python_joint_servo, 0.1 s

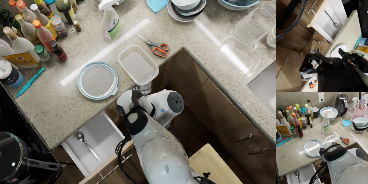R joints -8 2 -17 -149 61 151 -27, 439 -156 88, 36 28 -89, 69 56 45, 85. Camera 221 -22 1258, 22 -17 -96, -62 -78 0
arm.servo_j([-0.134, 0.034, -0.296, -2.596, 1.069, 2.635, -0.468])
arm.gripper.move(0.085)

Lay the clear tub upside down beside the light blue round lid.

arm.servo_j([-0.198, 0.030, -0.346, -2.580, 1.289, 2.519, -0.685])
